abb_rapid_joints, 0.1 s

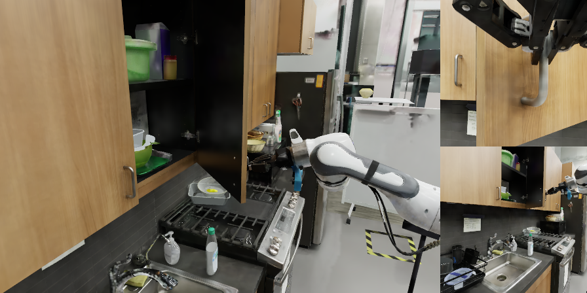R joints 20 -62 -48 -132 3 144 -46, 417 -289 610, 93 20 -32, 21 -98 -1, 11. Camera 79 577 951, 43 -86 -28, -89 -45 0
MoveAbsJ [20.4,-62.1,-47.7,-131.9,2.9,144.3,-46.5], vmax, fine, tool0;
g_MoveTo 10.7;

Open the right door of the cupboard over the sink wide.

MoveAbsJ [21.7,-63.7,-52.1,-125.1,1.6,134.7,-51.0], vmax, fine, tool0;
g_MoveTo 0.0;
